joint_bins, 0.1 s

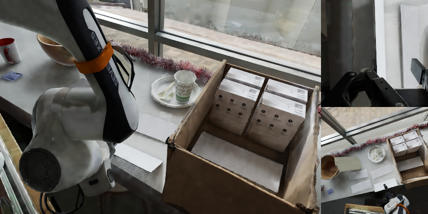R joints -42 18 -4 -154 94 135 -66, 325 -164 69, 58 40 -71, 71 20 68, 58. Camera 134 -542 603, 52 53 -68, 73 -69 2

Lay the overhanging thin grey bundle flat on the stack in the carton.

128 127 128 128 127 129 129 51
